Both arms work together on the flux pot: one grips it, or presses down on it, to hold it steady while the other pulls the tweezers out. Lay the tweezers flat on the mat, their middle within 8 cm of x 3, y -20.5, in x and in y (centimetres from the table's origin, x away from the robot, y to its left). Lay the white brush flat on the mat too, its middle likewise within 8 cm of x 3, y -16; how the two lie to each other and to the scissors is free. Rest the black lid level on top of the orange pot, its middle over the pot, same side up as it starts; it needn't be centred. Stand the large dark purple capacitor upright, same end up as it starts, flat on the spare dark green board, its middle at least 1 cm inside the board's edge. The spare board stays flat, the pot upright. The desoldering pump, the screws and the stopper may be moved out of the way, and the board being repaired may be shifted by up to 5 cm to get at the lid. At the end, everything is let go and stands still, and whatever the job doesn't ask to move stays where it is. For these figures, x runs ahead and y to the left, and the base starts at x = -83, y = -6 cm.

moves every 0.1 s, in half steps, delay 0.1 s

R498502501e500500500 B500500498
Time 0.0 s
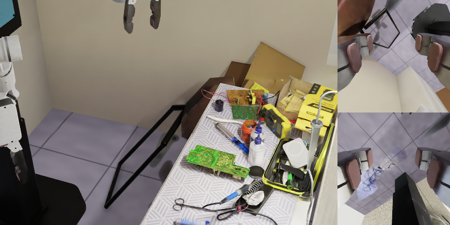C536 R372783548500600499590501544101e369738596 L470756746492600500411493456102e454714782 E500541

R499502498501498502500e501500497 L501500504
R494504500502498506500e501498497 L501500504
R489508500504498509500e503496497
R484510504507496512500e503496497
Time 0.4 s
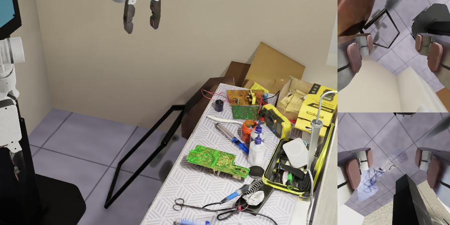C536 R370784549496600501590503544101e369738596 L470756745492600500411493456102e454714782 E500541

R479512508510494515500e503494497
R476512509512492519500e503494497
R474512510512490521500e503494497
R471512513513488523500e504494499
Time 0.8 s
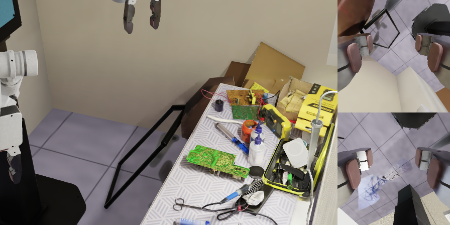C536 R364787552482598509586512549101e369736596 L470756745492600500411493456102e454714782 E500541

R467510515514488525500e504494499
R463508514517486528500e505492496
R464504514517482528500e505490496
R463500514520480529500e505492496
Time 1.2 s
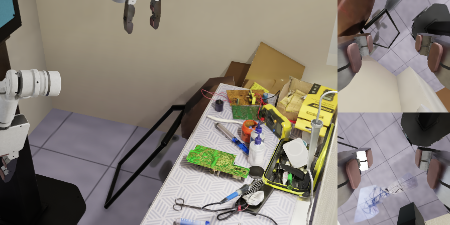C536 R356788556461591517577522559101e370735596 L470756745492600500410493456102e454714782 E500541

R462498512520478531500e505490496
R465496509523474532500e505490496
R470494505522472530500e506490493
R473490502524470529500e505490496
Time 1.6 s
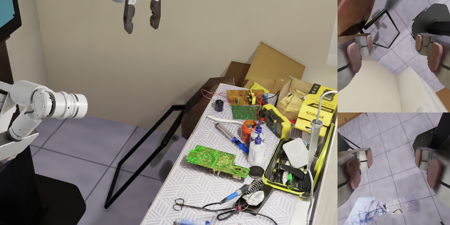C536 R347786559437575521559528576101e371733595 L470756745492600500410493456102e454714782 E500541

R478490498526466529500e506488493
R485490493526462529500e505490496
R491490488525460527500e504490494
R501492485526460524500e506488493
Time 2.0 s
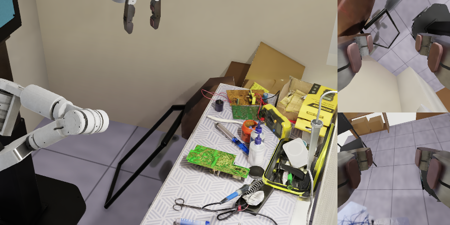C536 R342783558417554514530522593101e372731594 L470756745492600500410493456102e454714782 E500541

R510496481528456523500e505486492
R520502480531452520500e506488493
R531506480530452516500e504490494
R542512480529450515500e505490492
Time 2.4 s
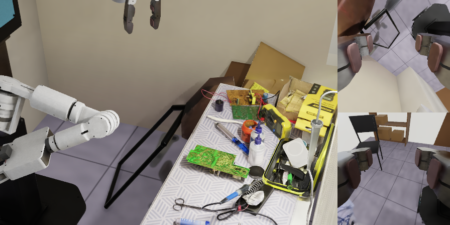C536 R345782554408538493494504600101e373728593 L470756745492600500410493456102e454714782 E500541

R551516483528448513500e505490492
R560522490529448508500e504490494
R571526494530448506500e503490497
R578530502530448501500e503490492
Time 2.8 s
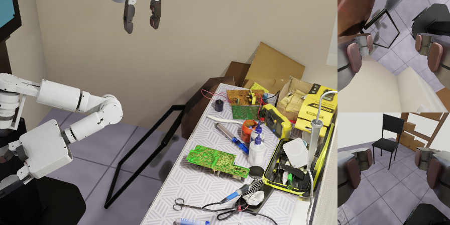C536 R356785550413534465457482588101e374726592 L470756745492600500410493456102e454714782 E500541

R585532515530448499500e504492494
R593530525528446496500e502494495
R596530538529448493500e501496491
R600528548531450490500e502494495
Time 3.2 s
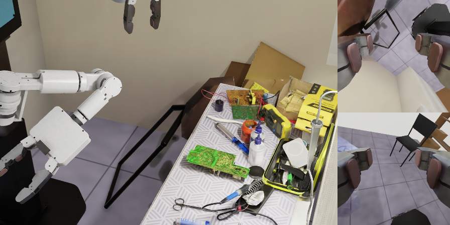C536 R376791553433545441426466558101e375724591 L470756745492600500410493456102e454714782 E500541

R597520557527452487500e503494492
R599516569527452486500e503494492
R599508576528454483500e502492495
R593498580525456482500e503494492
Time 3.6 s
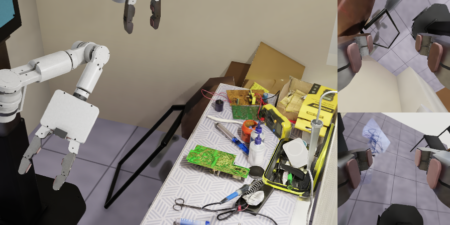C536 R397794566462563432408466520101e376723590 L470756745492600500410493456102e454714782 E500541

R586490585525458482500e502494495
R583480588524460480500e502494495
R573474585523466481500e503494497
R567468586520468480500e503494497
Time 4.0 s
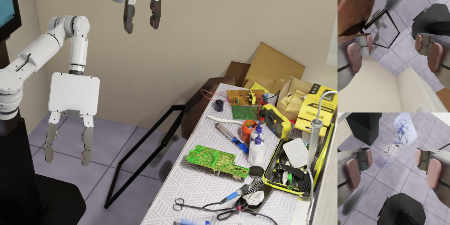C536 R416790584493578438403479485101e376722589 L470756745492600500410493456102e454714782 E500541

R562462583520468480500e502496495
R550458575519472482500e502498495
R544456571518476480500e502496495
R538458565514478482500e500496496
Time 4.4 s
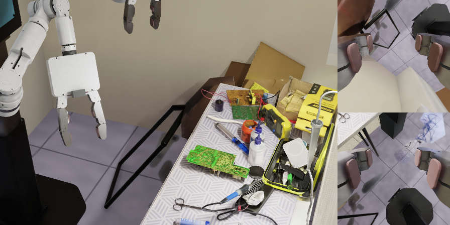C536 R428782601518585451407498462101e376721588 L470756745492600500410493456102e454714782 E500541

R533458558513480484500e501496497
R525462548512484487500e501498497
R519466540511486489500e501498497
R514474531507490491500e501498497
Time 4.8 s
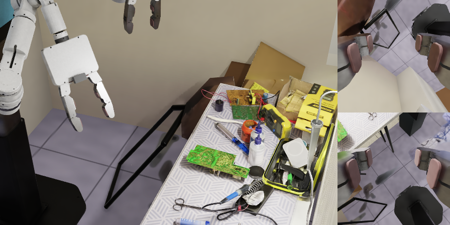C536 R435773612534586462414512451101e377720588 L470756745492600500410493456102e454714782 E500541

R509482522504494494500e502498499
R505490513503496497500e500500500
R502498506e499502496
R499504503
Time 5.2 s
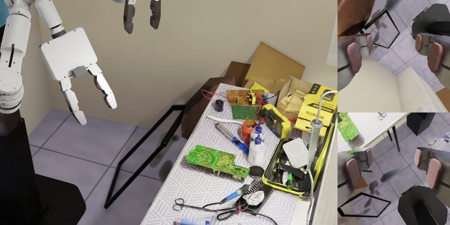C536 R437769616539586466417517448101e377720588 L470756745492600500410493456102e454714782 E500541

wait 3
B505500503
B510499506
B515498509
B518498510
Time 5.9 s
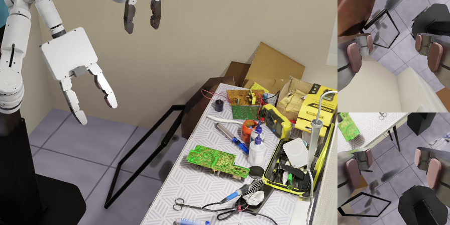C536 R438769617540586467417518447101e378720588 L471756745492600500411493456102e455714782 E500541

B519497511
B520497512
B520497513
B520496513
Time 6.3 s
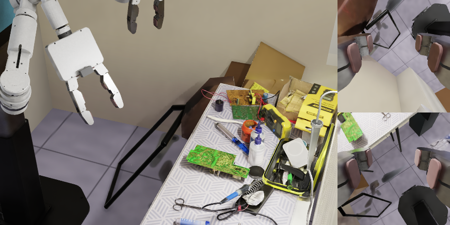C536 R443769616540586467418518446101e384720587 L474756746492600500411493454102e457714782 E500541

B520496513
B520496513
B520496513
B520497513
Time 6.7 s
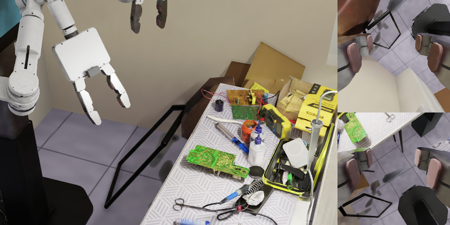C536 R449769616541586468419518444101e390720585 L477756746492600500412493453102e460714782 E500541

B520497513
B519497513
B519497513
B519496513
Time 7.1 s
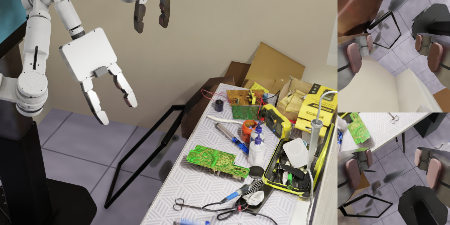C536 R455769617541586469420518442101e397720584 L480756747492600499413493451102e462714783 E500541

B520496513
B520496513
B520496513
B520497513
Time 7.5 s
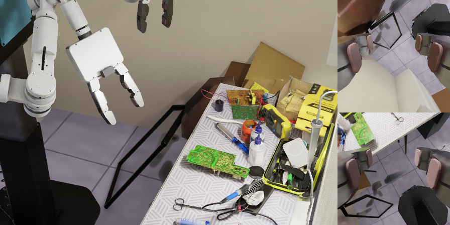C536 R462769617542586470422518440101e404720583 L484756748492600499415493449102e465714783 E500541

B520497512
B520497512
B520496513
B519496513
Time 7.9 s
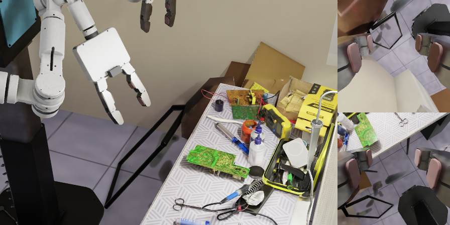C536 R467769617543586471423518439101e410720583 L486756749492600499416493447102e467714784 E500541

B519496513
B519496513
B519497513
B520497513
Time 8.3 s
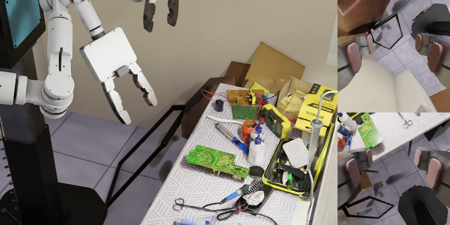C536 R473769618543586472424518437101e417720582 L489756750492600499417493445102e469714784 E500541

B520497513
B520497513
B520497513
B520497513
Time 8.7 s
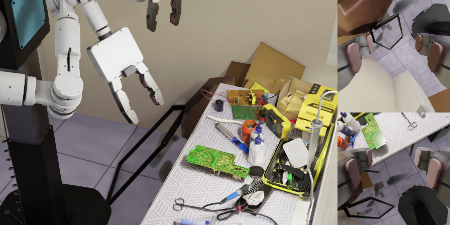C536 R478769619544586473426518436101e423720581 L492756751492600499418493443102e471714785 E500541

B520497513
B520497513
B519497513
B519497513
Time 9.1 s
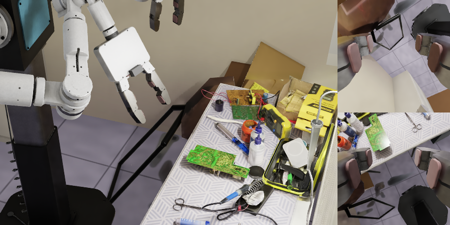C536 R484769619545586474427518434101e430720581 L495756752492600498419493442102e473714785 E500541

B519497513
B520497513
B520498512
B520498513
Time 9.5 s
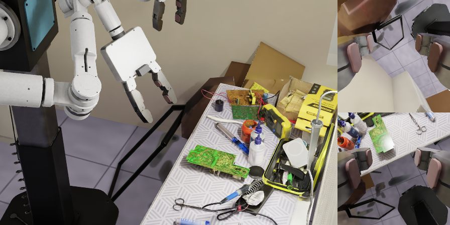C536 R490769620545586475428518432101e436720581 L498756753492600498420493440102e475714786 E500541

B520498513
B520498513
B520498513
B520498513
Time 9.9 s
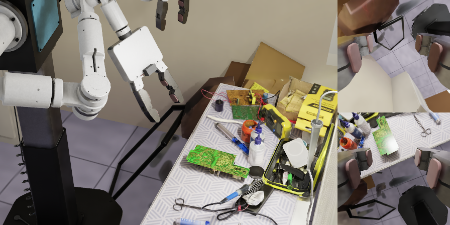C536 R496769621546586476430518431101e443720580 L501756754492600498422493438102e478714787 E500541

B520498513
B520498513
B520498513
B520498513
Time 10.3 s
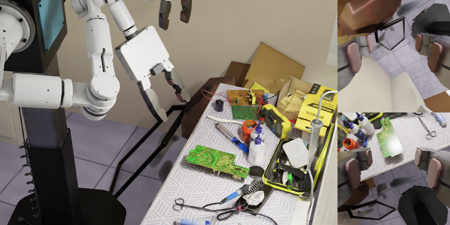C536 R501769622546586477431518429101e450720581 L504756755492600498423493437102e480714787 E500541

B520499513
B520499513
B520499513
B520498513
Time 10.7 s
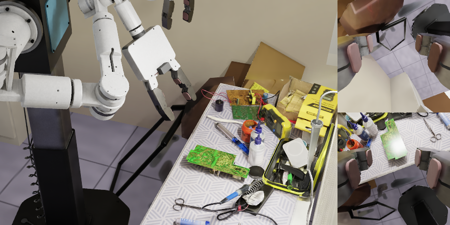C536 R507769624547586478433518428101e456720581 L507756757492600498424493435102e482714788 E500541

B520498513
B520498513
B520498513
B520498513
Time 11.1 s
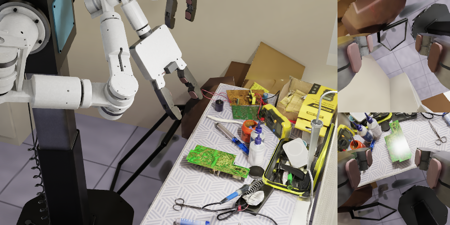C536 R513769625547586479434518427101e463720581 L510756758492600498426493433102e484714789 E500541

B520498513
B520498513
B520498513
B520498512
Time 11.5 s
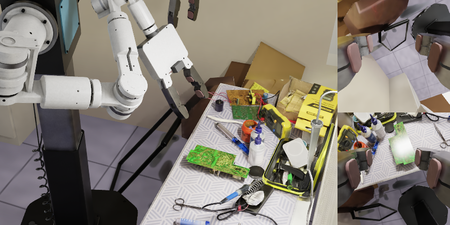C536 R519769627548586480436518425101e470720582 L512756760492600497427493432102e486714790 E500541

B520498512
B520498513
B520498513
B520498513
